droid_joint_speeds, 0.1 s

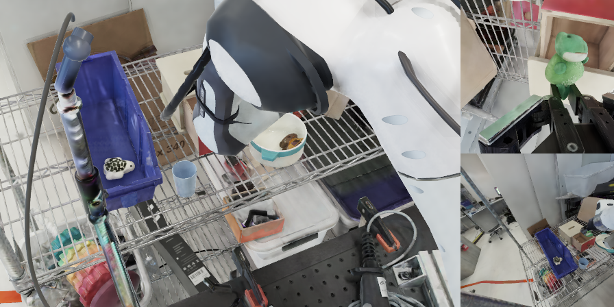R joints 39 41 -34 -123 0 195 11, 711 42 168, 65 -16 -74, -4 97 -25, 17. Camera -109 351 856, 64 -26 -73, -38 -93 0

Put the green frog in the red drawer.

[-0.01, -0.01, 0.01, 0.00, 0.03, -0.01, -0.03, 1.00]
